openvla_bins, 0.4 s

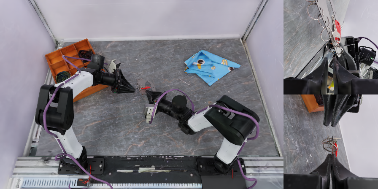R 26 -7 948, -84 -41 34, 20 -83 -51, 2. L -45 -25 952, 90 14 41, 41 -59 -70, 7. Camera 955, -4 -49 -87

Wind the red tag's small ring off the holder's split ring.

127 127 127 126 120 118 0 127 129 127 123 134 116 25
